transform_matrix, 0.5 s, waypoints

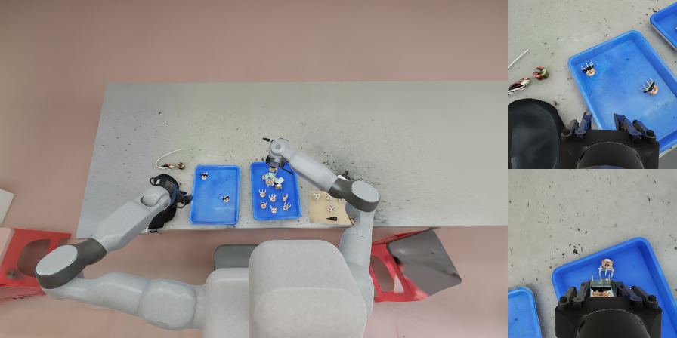R 607 -79 120, 23 3 -97, -28 -95 -10, 36. L 444 335 137, 38 -20 -90, -48 -88 0, 39. Camera 58 30 1336, 40 -1 -92, -1 -100 0
right matrix: 0.932 -0.281 0.231 0.607 -0.296 -0.955 0.030 -0.079 0.212 -0.096 -0.973 0.120; gripper: 0.036
left matrix: 0.795 -0.475 0.376 0.444 -0.431 -0.880 -0.201 0.335 0.427 -0.002 -0.904 0.137; gripper: 0.039

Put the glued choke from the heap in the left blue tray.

right matrix: 0.859 0.221 0.461 0.558 0.080 -0.949 0.307 0.072 0.505 -0.227 -0.833 0.117; gripper: 0.000
left matrix: 0.795 -0.476 0.376 0.444 -0.431 -0.879 -0.202 0.335 0.426 -0.001 -0.905 0.137; gripper: 0.040
